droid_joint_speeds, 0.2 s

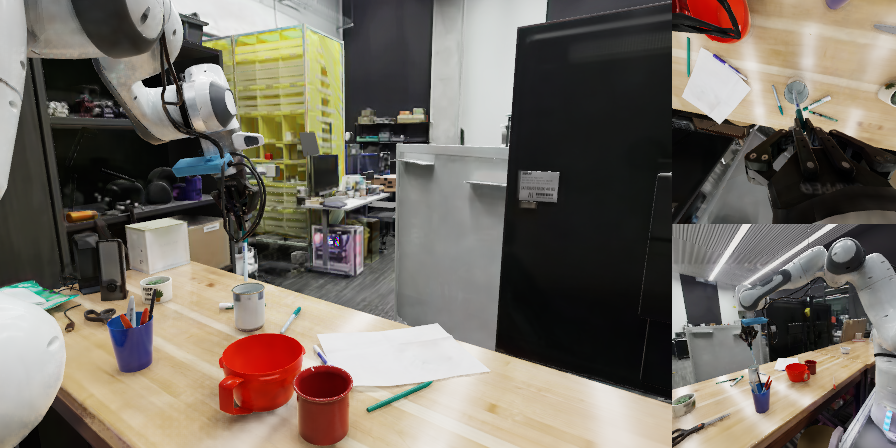R joints 20 18 9 -94 -15 119 31, 623 289 246, 18 -10 -98, -5 99 -11, 11. Camera -38 -386 442, 82 53 -21, 54 -84 -1

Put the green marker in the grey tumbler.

[0.01, 0.01, 0.00, -0.09, -0.02, 0.11, 0.04, 1.00]
